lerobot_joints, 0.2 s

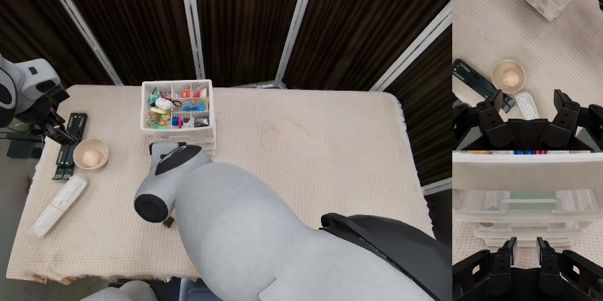R joints 60 19 -18 -129 -87 161 78, 448 144 118, 64 5 -77, 6 -100 -1, 28. L joints 36 -14 -15 -135 -4 122 26, 439 408 287, 0 0 -100, -74 -67 0, 68. Camera 176 -26 847, 37 3 -93, 4 -100 -1
{"right_j1.pos": 60.5, "right_j2.pos": 18.8, "right_j3.pos": -17.7, "right_j4.pos": -129.4, "right_j5.pos": -87.3, "right_j6.pos": 160.7, "right_j7.pos": 78.1, "right_grip.pos": 32, "left_j1.pos": 36.1, "left_j2.pos": -13.6, "left_j3.pos": -15.5, "left_j4.pos": -135.0, "left_j5.pos": -4.2, "left_j6.pos": 121.7, "left_j7.pos": 25.8, "left_grip.pos": 80}

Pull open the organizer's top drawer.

{"right_j1.pos": 61.7, "right_j2.pos": 11.4, "right_j3.pos": -17.4, "right_j4.pos": -134.6, "right_j5.pos": -82.4, "right_j6.pos": 157.7, "right_j7.pos": 72.6, "right_grip.pos": 33, "left_j1.pos": 36.1, "left_j2.pos": -13.6, "left_j3.pos": -15.5, "left_j4.pos": -135.0, "left_j5.pos": -4.2, "left_j6.pos": 121.7, "left_j7.pos": 25.8, "left_grip.pos": 80}
